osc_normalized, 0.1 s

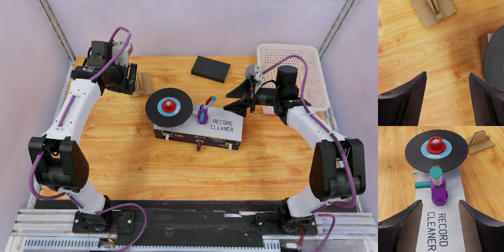R 357 -109 226, 20 97 -16, 98 -21 -4, 49. L 423 246 220, 64 -20 -74, -29 -96 1, 58. Camera -171 17 974, 50 1 -87, 1 -100 0

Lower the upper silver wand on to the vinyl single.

[0.000, 0.000, 0.000, -0.001, -0.006, -0.004, -0.17, 0.000, 0.000, 0.000, 0.000, 0.000, 0.000, -0.38]
